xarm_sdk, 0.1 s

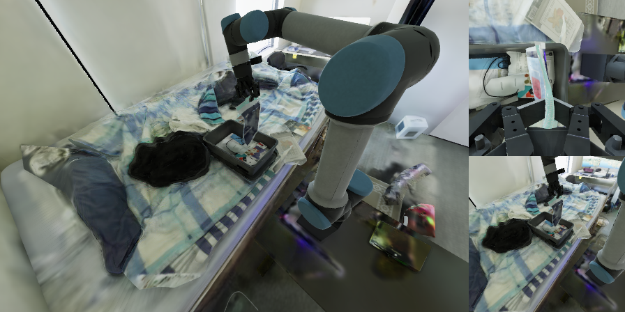R 502 -7 372, -35 -2 -94, -94 -5 35, 0. Camera 63 505 769, 48 -44 -76, -70 -71 -4
arm.set_servo_cartesian([502.4, -6.6, 372.1, 159.7, -0.1, -87.2])
arm.set_gripper_position(2)

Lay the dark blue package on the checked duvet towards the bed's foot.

arm.set_servo_cartesian([503.2, -11.8, 372.4, 159.7, -0.1, -87.2])
